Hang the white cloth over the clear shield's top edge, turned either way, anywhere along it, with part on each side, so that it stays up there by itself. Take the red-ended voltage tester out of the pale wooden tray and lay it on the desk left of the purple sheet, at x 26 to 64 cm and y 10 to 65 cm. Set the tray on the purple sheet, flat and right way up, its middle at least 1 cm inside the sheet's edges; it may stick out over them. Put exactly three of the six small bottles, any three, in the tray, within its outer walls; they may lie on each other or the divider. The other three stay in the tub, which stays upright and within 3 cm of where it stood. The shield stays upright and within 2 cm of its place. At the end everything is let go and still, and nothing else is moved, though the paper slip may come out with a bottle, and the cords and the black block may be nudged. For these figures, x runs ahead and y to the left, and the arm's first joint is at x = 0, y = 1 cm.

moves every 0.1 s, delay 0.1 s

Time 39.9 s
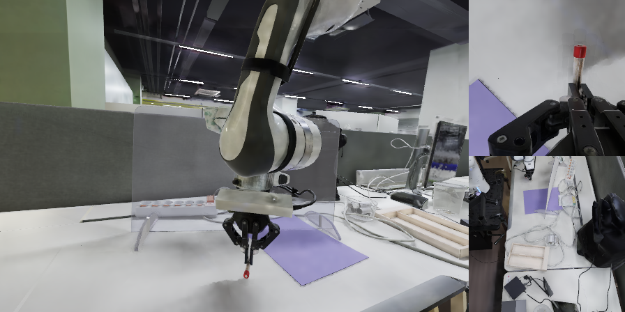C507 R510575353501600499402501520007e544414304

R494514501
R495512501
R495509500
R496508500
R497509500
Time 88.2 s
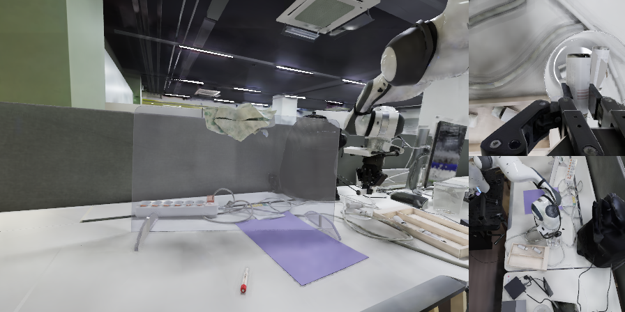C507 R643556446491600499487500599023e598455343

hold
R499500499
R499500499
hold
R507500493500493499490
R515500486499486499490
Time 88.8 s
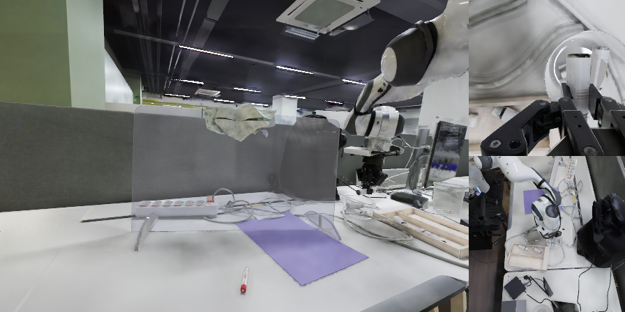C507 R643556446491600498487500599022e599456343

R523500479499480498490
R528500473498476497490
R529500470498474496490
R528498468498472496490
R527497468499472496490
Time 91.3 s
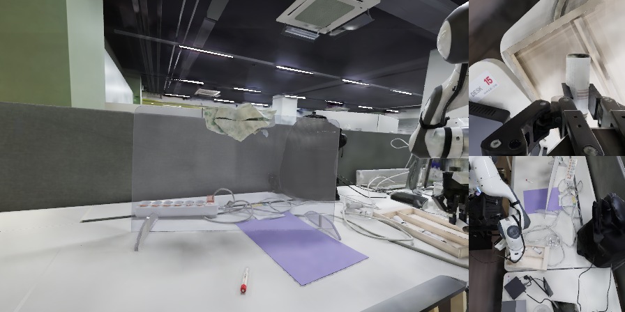C507 R695568403508599493405510530022e617447331

R502511495500493497490
R502512498501494497490
R502512499501495497490
R503511499501495497490
R504508499501495497490
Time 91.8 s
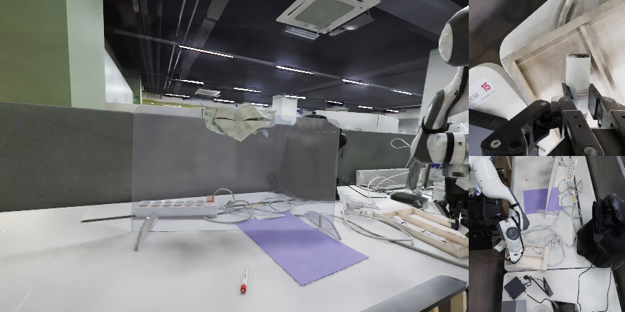C507 R695573401508599493404510528022e618448331

R504507500501495497490
R505508501501495497490
R505507501501495497490
R505505502501495497514
R505503503501496497512
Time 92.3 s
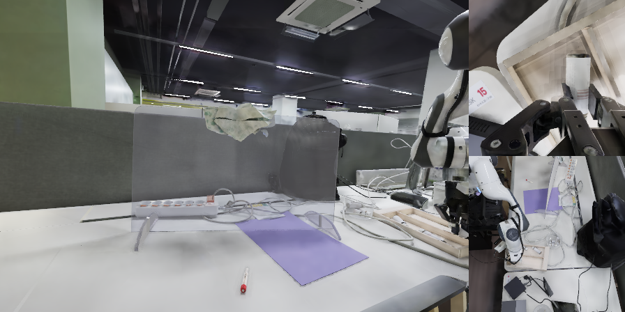C507 R695576400508599492404510527022e618449331

R505501503501496497512
R504500503501496497505
R504500502501496497500
R503501501501496497500
R501501499500497498500
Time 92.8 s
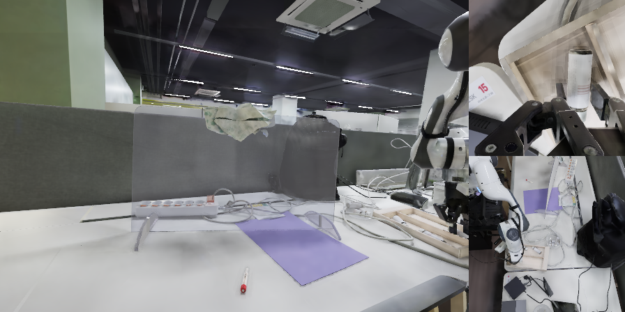C507 R696576402510599493404511526035e619450332

R500501498
R498501497
R498500498
R498499498
R499498499
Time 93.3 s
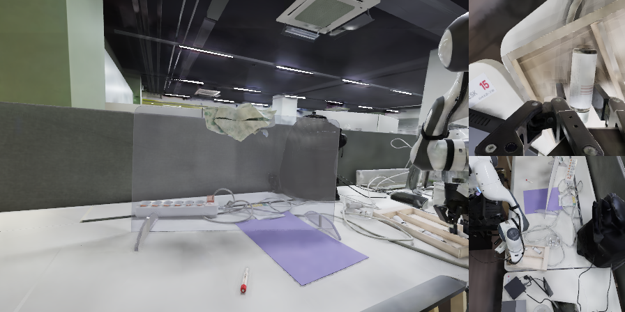C507 R696577401511599494404512524035e619450332

R499498499
R499497499
R499497499
R499498499
R499498499
R499498499
R499498499
R499498499
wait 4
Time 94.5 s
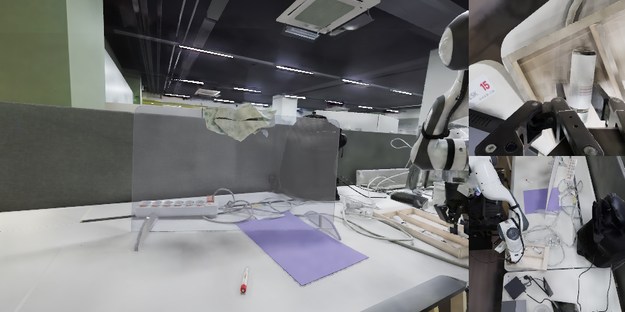C507 R696576401511599494404512524035e618449331

R498487500
R496473500
R490465505500497500500
R484463508500493501500
R476475516499486501500
R471487521499481501500
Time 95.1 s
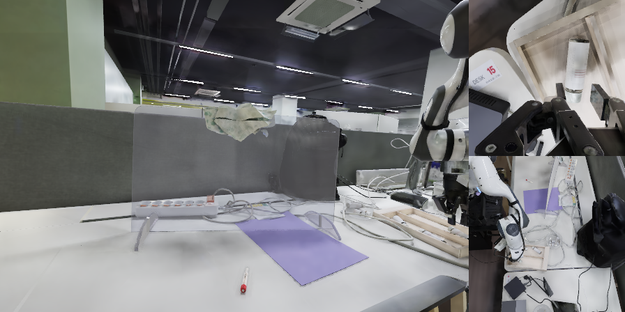C507 R695567404513599496403513519035e617445330

R477497516499485501500
R480503516499485501494
R485505515500486500494
R488504516500486499495
R491504515501488499500
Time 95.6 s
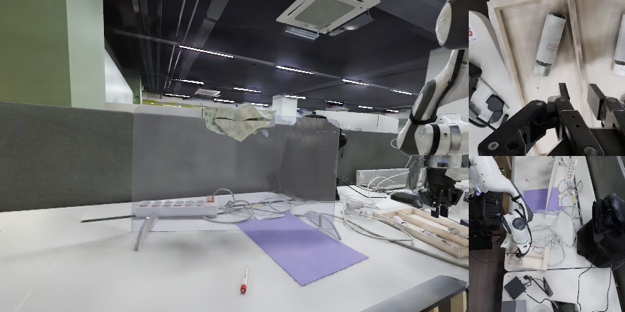C507 R686565411512599498401512499028e614442330

R493504514501490499500
R495504513501492499500
R497504511501493499500
R498505511501494499500
R498505511501494499500
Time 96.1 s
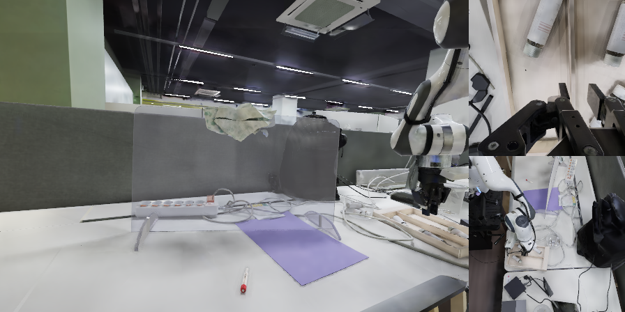C507 R682565415512599500402512487028e613442331

R498505511501494499500
R499505511501495499500
R501506509501497499500
R503506507
R504506505
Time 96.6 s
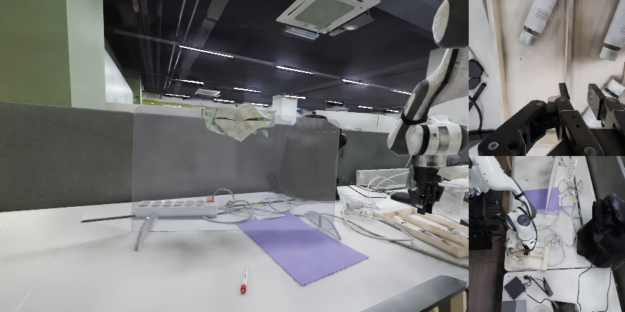C507 R680565418512599502403512481028e613442331

R505506505
R505506505
R504506504
R504505504
R504503504
R504501503
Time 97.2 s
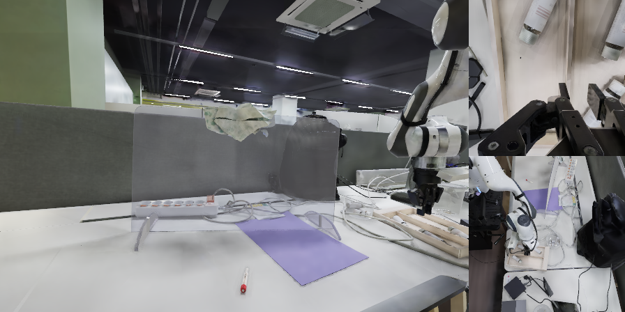C507 R680566418513599502403513481028e613443331

R503499502
R502499501
hold
hold
R500500498
